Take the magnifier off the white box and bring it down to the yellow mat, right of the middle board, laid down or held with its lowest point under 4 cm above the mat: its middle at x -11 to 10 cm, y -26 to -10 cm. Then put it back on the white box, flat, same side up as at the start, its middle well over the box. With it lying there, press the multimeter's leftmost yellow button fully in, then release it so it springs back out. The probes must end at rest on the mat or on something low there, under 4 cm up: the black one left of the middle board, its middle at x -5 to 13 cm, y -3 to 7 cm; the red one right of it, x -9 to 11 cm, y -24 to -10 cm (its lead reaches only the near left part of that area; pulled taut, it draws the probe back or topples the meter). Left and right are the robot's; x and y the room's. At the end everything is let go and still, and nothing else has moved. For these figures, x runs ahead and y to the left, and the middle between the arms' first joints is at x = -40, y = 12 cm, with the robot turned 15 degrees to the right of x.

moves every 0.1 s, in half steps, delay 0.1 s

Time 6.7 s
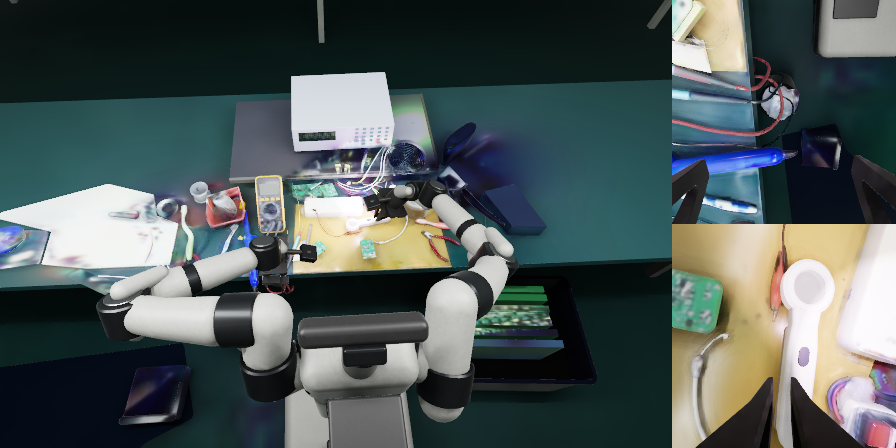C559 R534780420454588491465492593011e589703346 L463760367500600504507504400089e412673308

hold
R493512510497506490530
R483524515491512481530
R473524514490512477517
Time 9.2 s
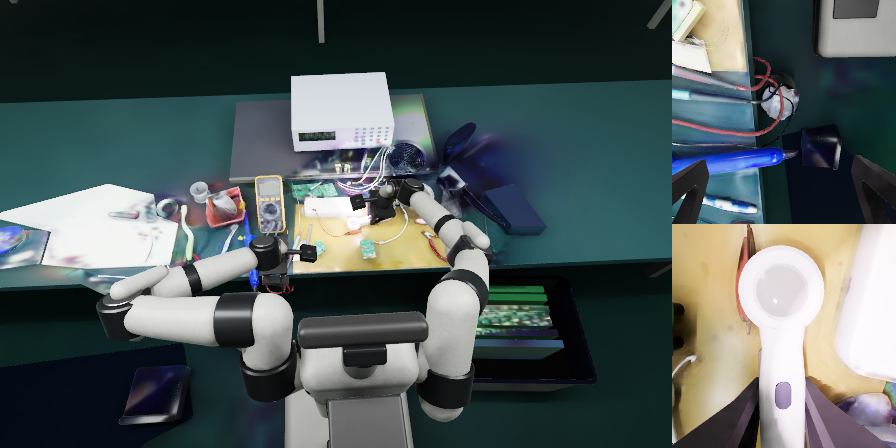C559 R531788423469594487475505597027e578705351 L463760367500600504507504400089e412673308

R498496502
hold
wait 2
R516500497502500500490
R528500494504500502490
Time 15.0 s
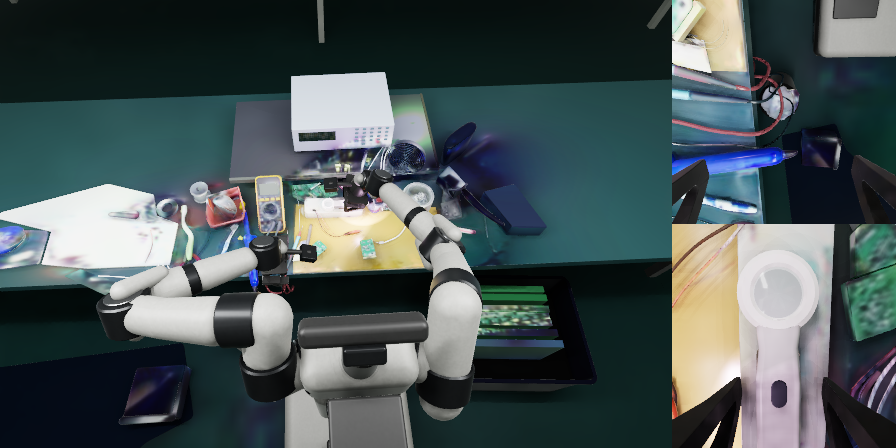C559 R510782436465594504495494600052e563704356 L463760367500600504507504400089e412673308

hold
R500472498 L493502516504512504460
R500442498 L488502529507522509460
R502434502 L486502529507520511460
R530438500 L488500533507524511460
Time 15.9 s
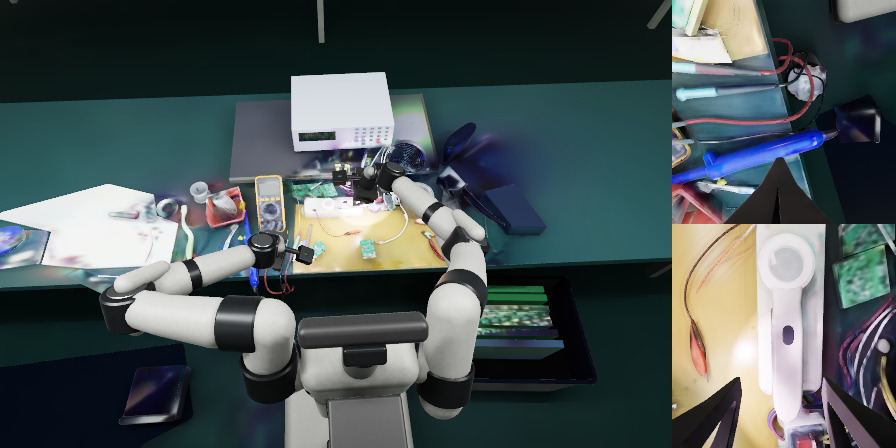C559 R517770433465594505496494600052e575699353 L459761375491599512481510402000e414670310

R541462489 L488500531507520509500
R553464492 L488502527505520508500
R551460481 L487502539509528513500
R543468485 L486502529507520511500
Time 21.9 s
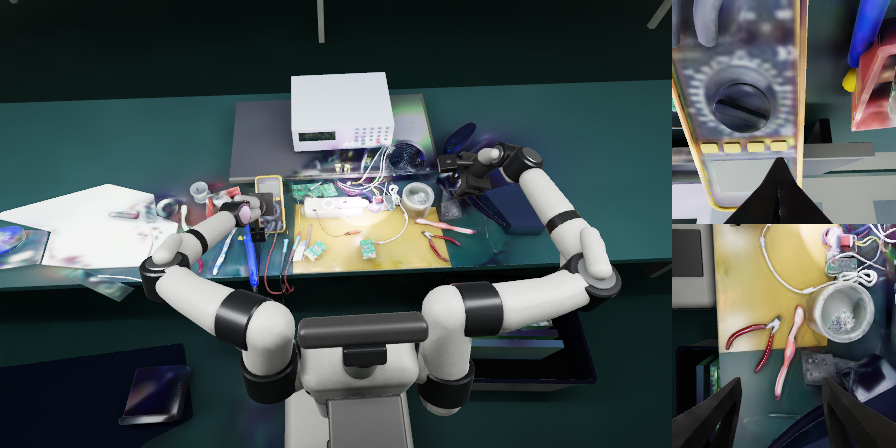C559 R583727412466594504495494600052e612666320 L443765428495576565400499493000e423678327

L501508508
L502510506
L502506504
hold
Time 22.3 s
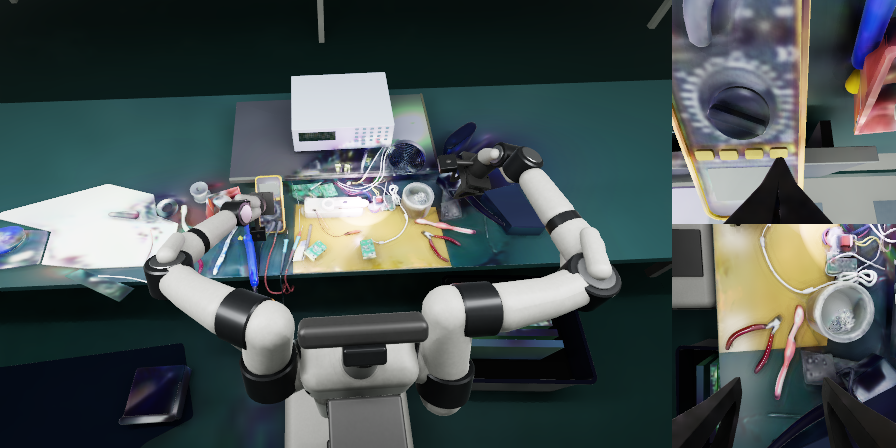C559 R583727412466594504495494600052e612666320 L443767430495576565400499493000e424680329

L500500502
L500502502
L500502502
L502504502
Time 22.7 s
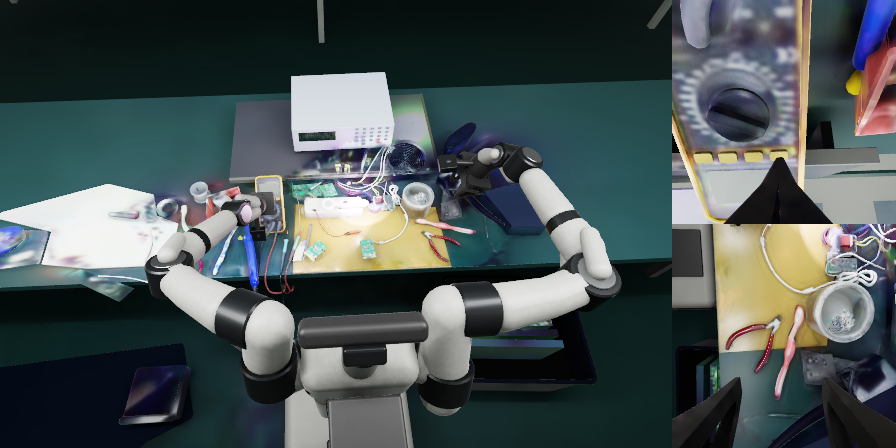C559 R583727412466594504495494600052e612666320 L443767430495576565400499493000e424680329

L500502504
L500502502
L500502502
L500504502
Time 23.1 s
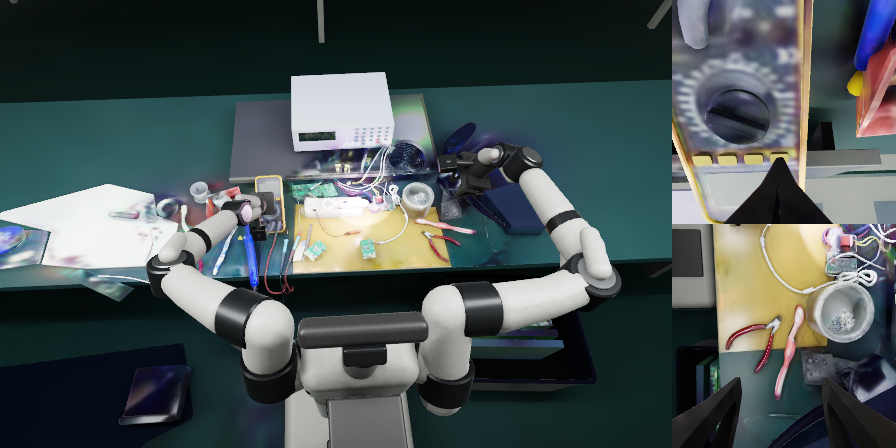C559 R583727412466594504495494600052e612666320 L443768430495576565400499493000e425681329

L500504502
hold
L500502502
L500502504
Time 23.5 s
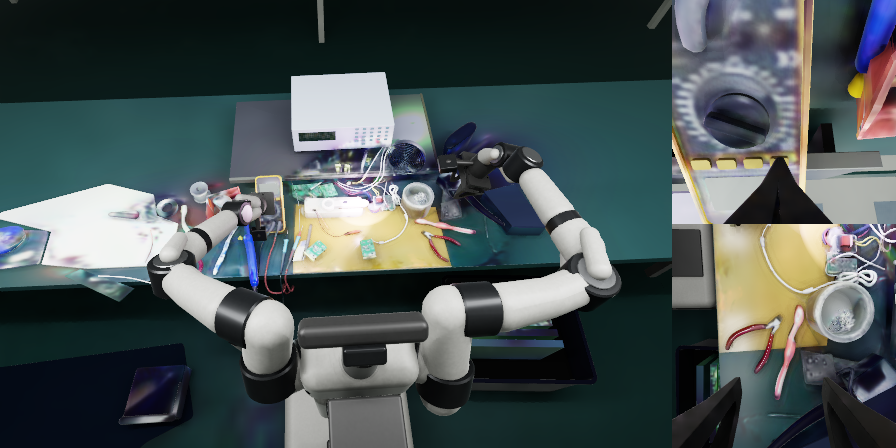C559 R583727412466594504495494600052e612666320 L443768431495576565400499493000e425681330

L500502502
L500504502
L500504502
hold
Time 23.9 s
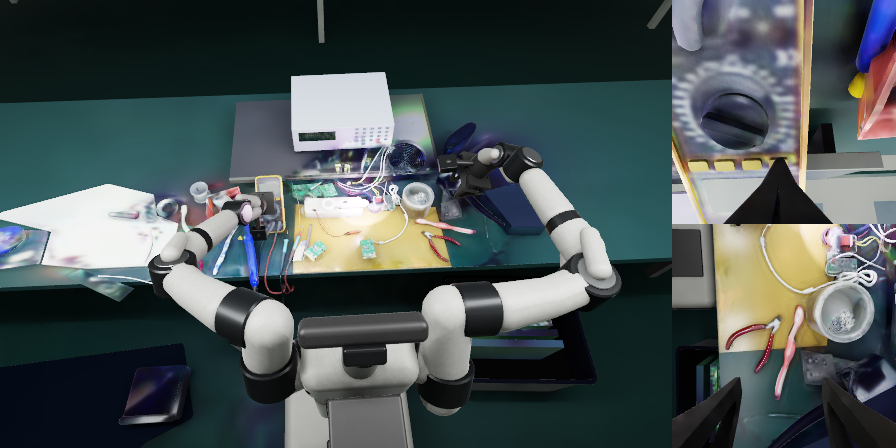C559 R583727412466594504495494600052e612666320 L443769431495576565400499493000e425682330

L502502502
L500502504
L500504504
L500504502
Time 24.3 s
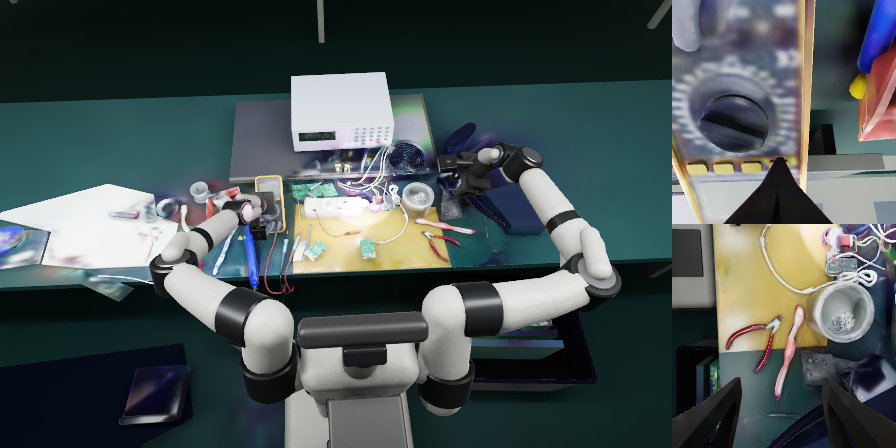C559 R583727412466594504495494600052e612666320 L443769432495576565400499493000e425682330

hold
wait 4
L500502502
L500504502
L500504502
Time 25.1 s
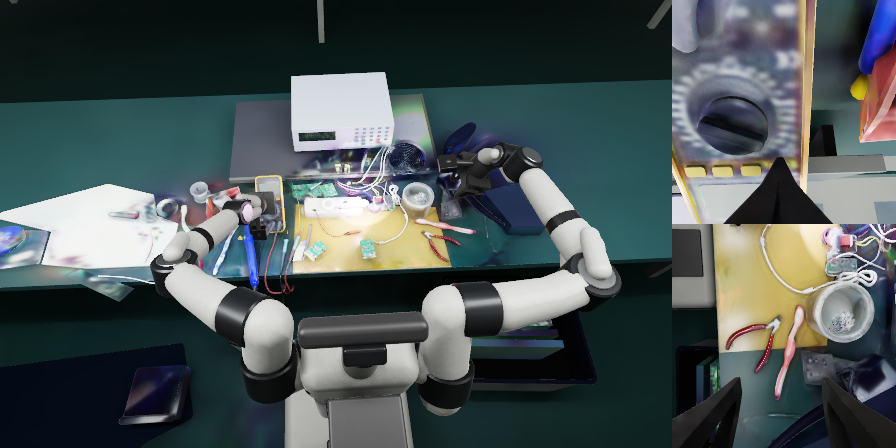C559 R583727412466594504495494600052e612666320 L443769432495576565400499493000e426682331

L500500500
L500500500
L500500498
L498498496
L498496496
L498496498
L500496500
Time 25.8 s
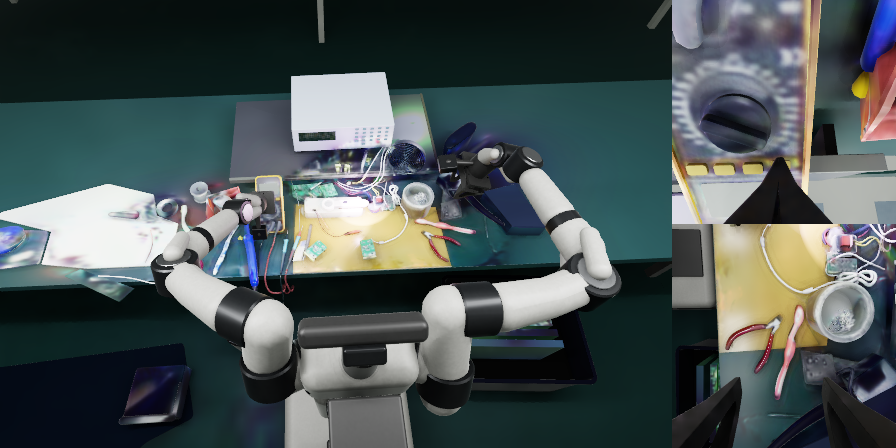C559 R583727412466594504495494600052e612666320 L443769432495575565400500493000e425682330

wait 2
L500470476
L503444454
L509458449492506503528
L517484453482514505528
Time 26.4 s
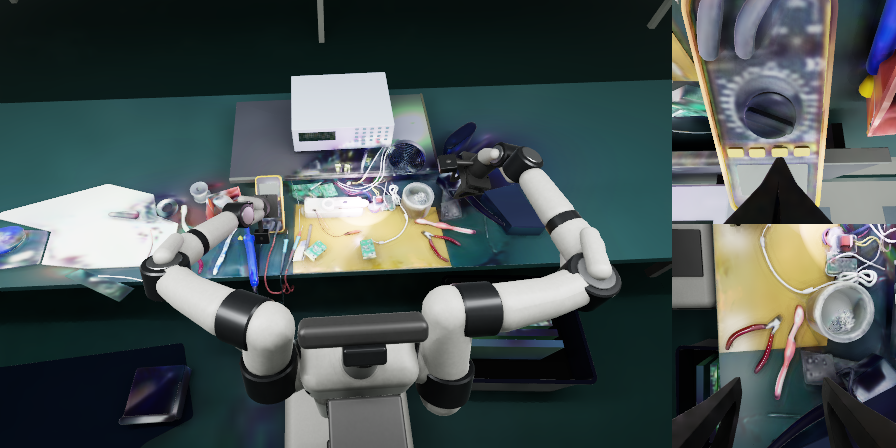C559 R583727412466594504495494600052e612666320 L447764426498577564400500496004e423678327

L518502467484510503520
L530506466484512501500
L541510455478518503500
L536504468484514501500
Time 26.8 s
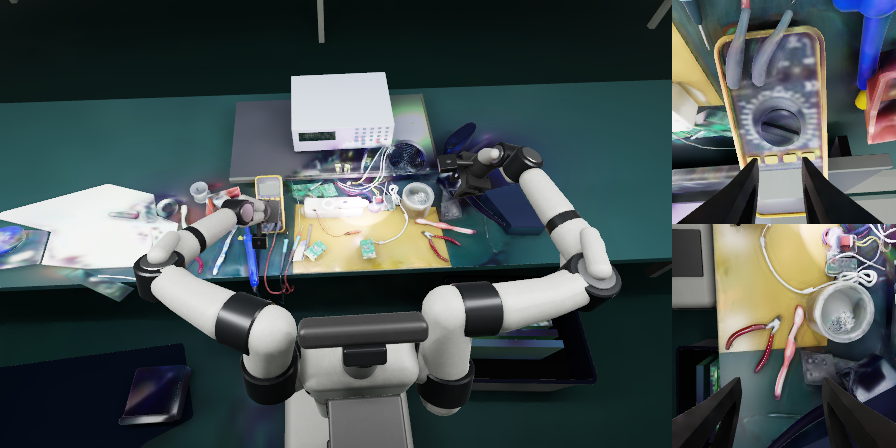C559 R583727412466594504495494600052e612666320 L451765416500586551400497506027e423673326

L542502473484514501500
L547506457478518503500
L536504468484512499500
L536516472486512499500
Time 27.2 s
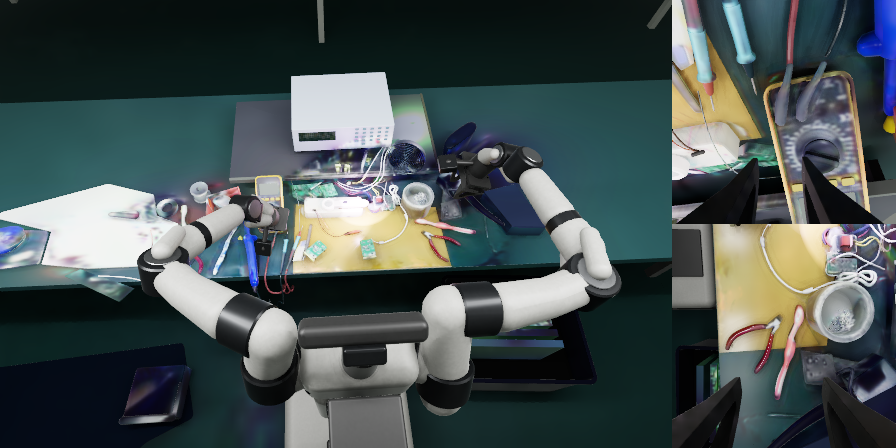C559 R583727412466594504495494600052e612666320 L457766410504591541401497515027e425672327

L534528466484514501500
L534528468486512501500
L523528480492508501500
L513530483494504502500
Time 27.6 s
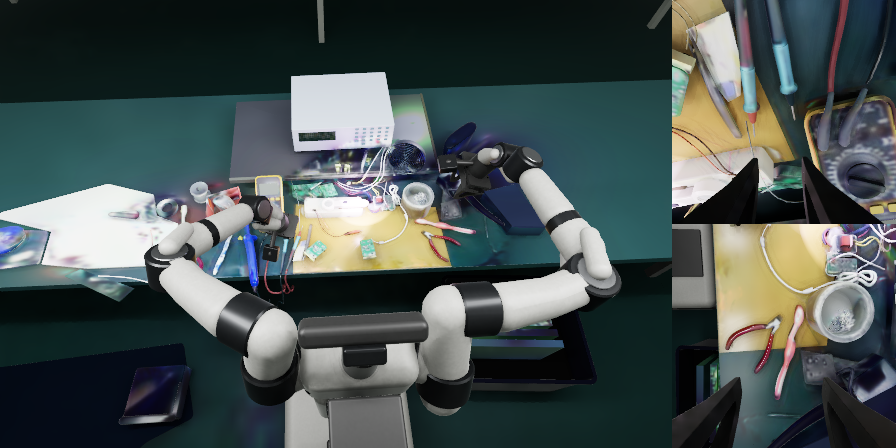C559 R583727412466594504495494600052e612666320 L464770404507594532403499524027e427673330

L511532483494504502500
L509526487494504502500
L507520490
L507516490496502500500
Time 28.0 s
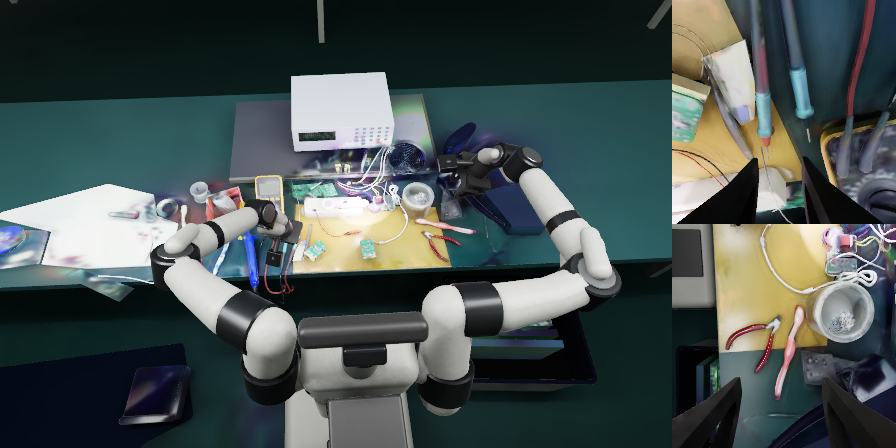C559 R583727412466594504495494600052e612666320 L467775402507596529403499526027e428675331

L505516492
L504514494
L505514492498502502500
L504512494
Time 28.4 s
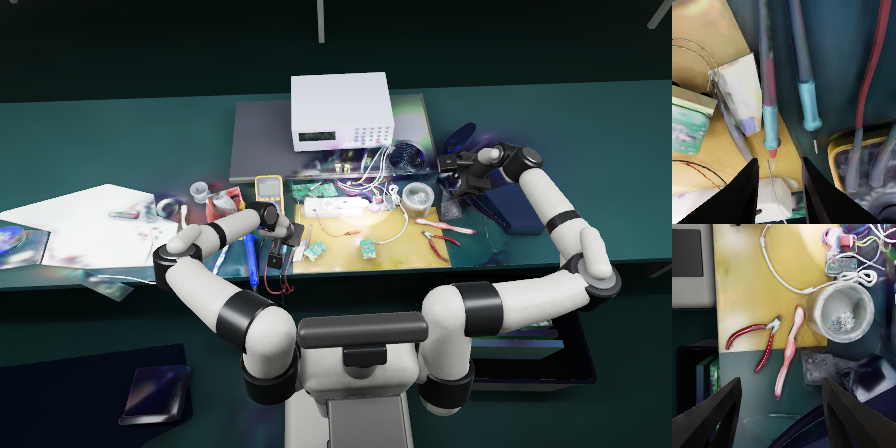C559 R583727412466594504495494600052e612666320 L468777400508596527404500527027e428677332

L504510496498502500500
L500508496
L498506498
L500504498
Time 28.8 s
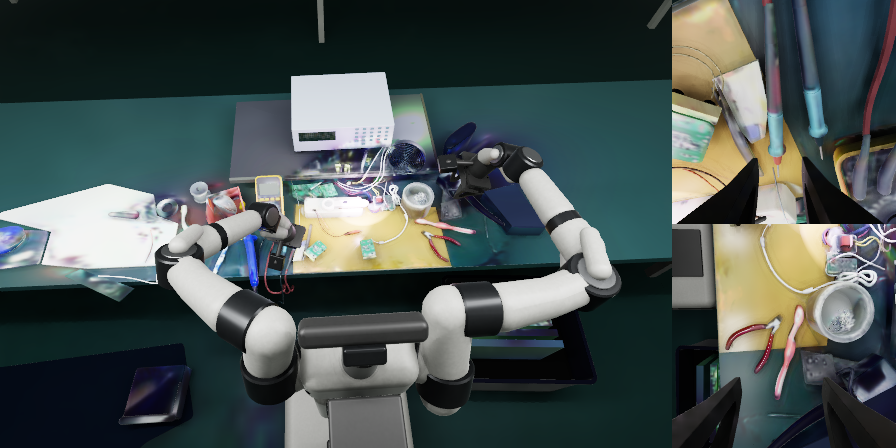C559 R583727412466594504495494600052e612666320 L468778400508596526404500528027e429677332

hold
hold
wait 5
L500520498500496500500
L502542498500492500500
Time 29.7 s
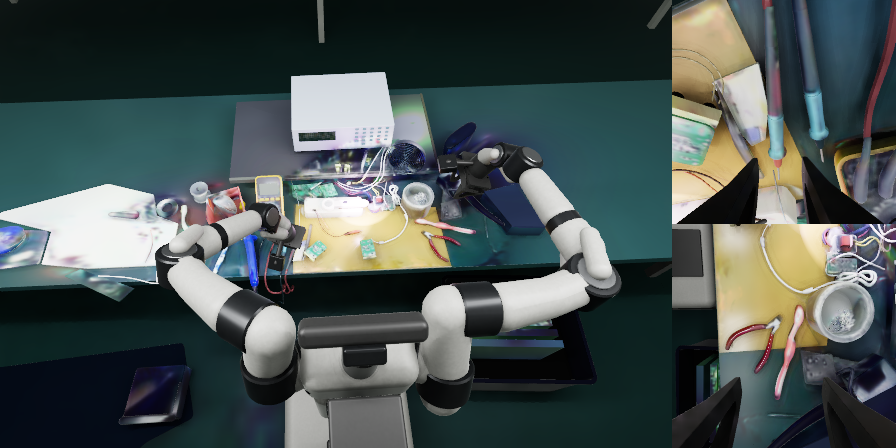C559 R583727412466594504495494600052e612666320 L468779399508596526404500528027e429678333

L504544498500494500500
L502532500
L502520506
L499518508
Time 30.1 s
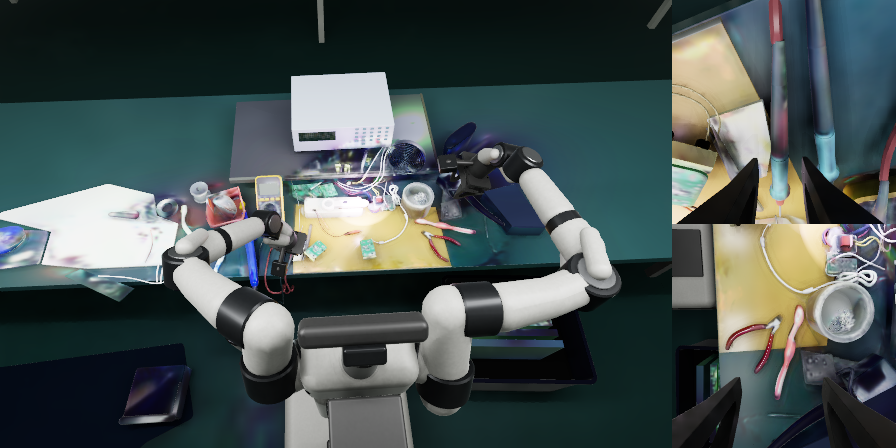C559 R583727412466594504495494600052e612666320 L468788398506597525403500525027e430683334

L502512506502498500473
L504502506502498500473
L502496506502498498487
L504496506502500498490
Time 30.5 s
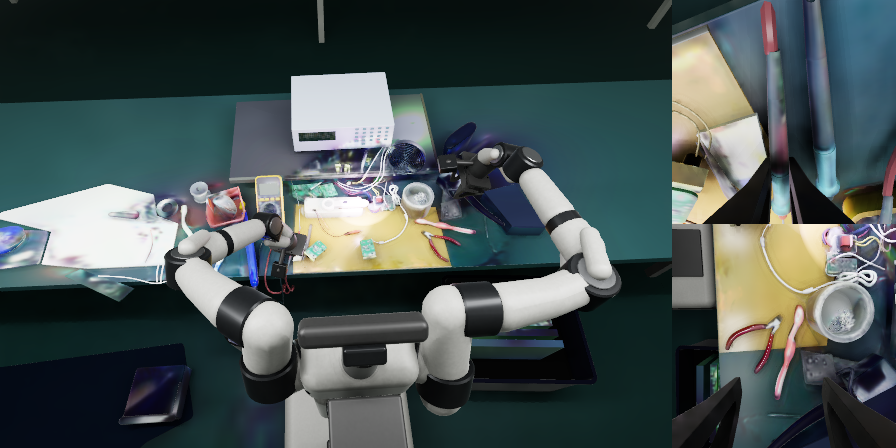C559 R583727412466594504495494600052e612666320 L468790398506597524403500525011e430684334

L501496508502498500490
L501496508502498498490
L502490506
L500484504
L500452502
L500416504
L490438505
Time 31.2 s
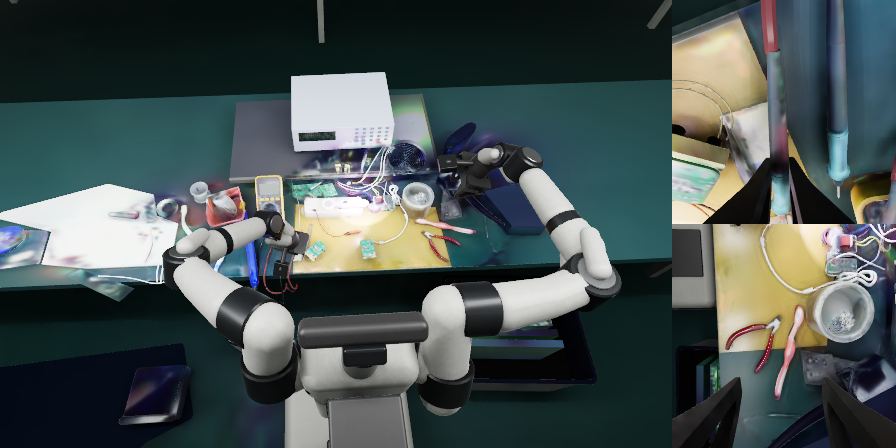C559 R583727412466594504495494600052e612666320 L471784398508597524403502526011e430682334

L484476505
L490500495
L492502493
L492502493
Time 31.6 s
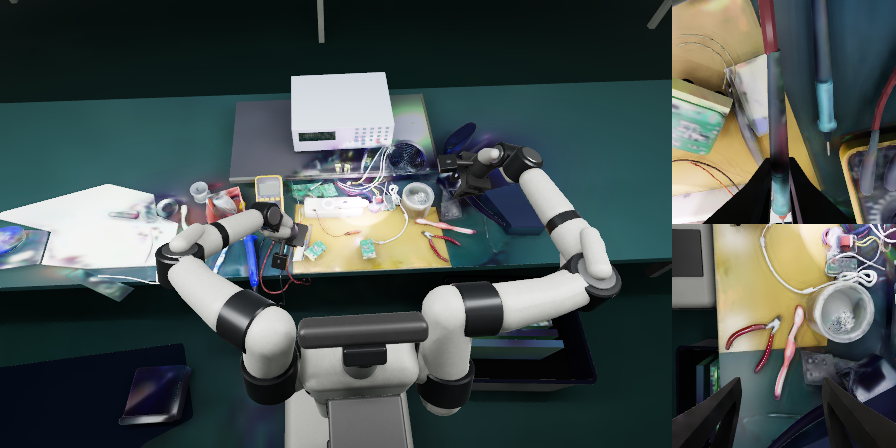C559 R583727412466594504495494600052e612666320 L470778400508596527403501526011e429677333

L492502493
L492502495
L496502496
hold
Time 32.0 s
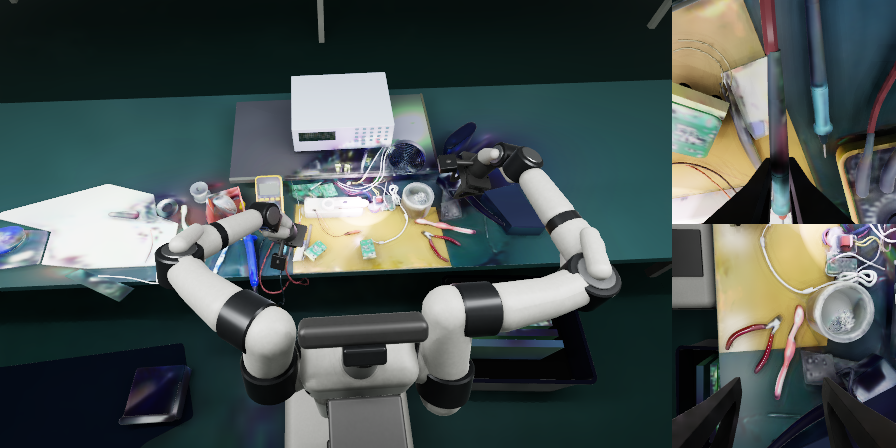C559 R583727412466594504495494600052e612666320 L470778400507596526403500525011e429677332

hold
hold
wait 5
L530500500500506500490
L560500500500510500490
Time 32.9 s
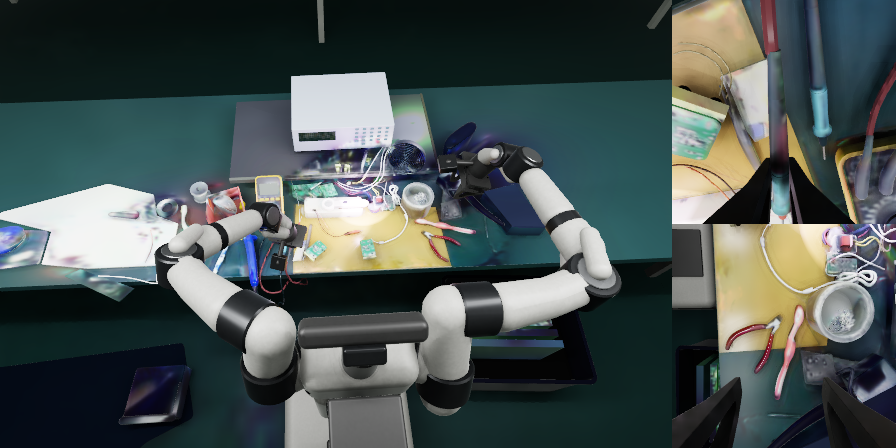C559 R583727412466594504495494600052e612666320 L469778399506596526403500525011e430677333

L582500502500514500490
L566498500500510498490
L560498502500510498490
L564498504502510500490
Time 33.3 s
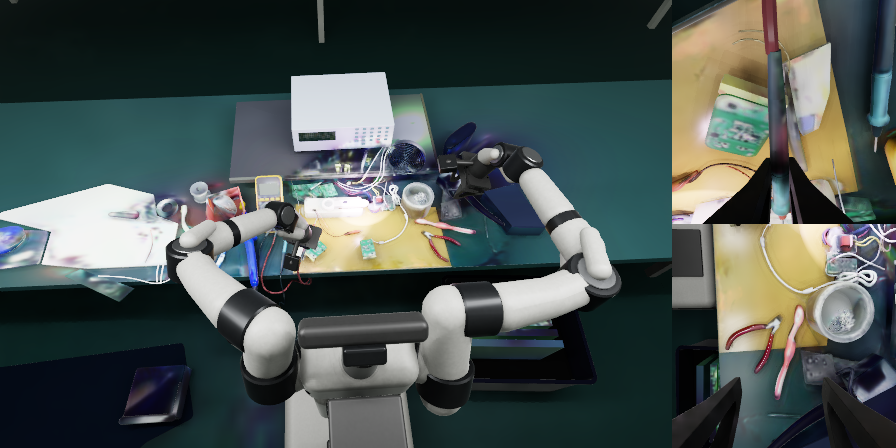C559 R583727412466594504495494600052e612666320 L481778399508597525405500532011e433679336

L580498503502512500490
L560496502500510498490
L558496504500510498490
L566496506502510498490
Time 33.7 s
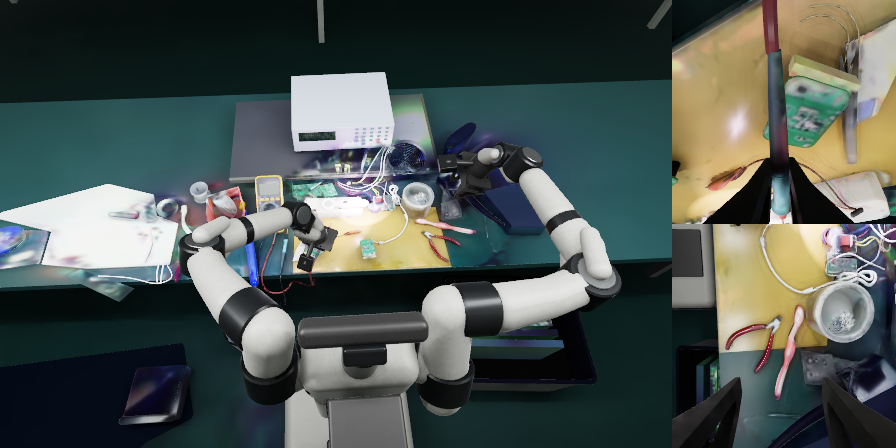C559 R583727412466594504495494600052e612666320 L492779398509597524408499538011e438681340

L580498507502512498490
L562496502500508498490
L556496506500508498490
L562496506502510500490
